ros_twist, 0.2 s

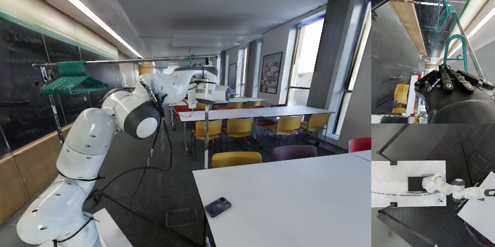R 712 154 638, 11 99 0, -6 1 100, 8. Camera -22 -540 721, 70 66 -29, 68 -73 -3

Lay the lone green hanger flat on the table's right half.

twist: {linear: {x: -0.001, y: -0.001, z: 0.018}, angular: {x: 0.00, y: 0.00, z: 0.00}}
gripper: {position: 0.000}
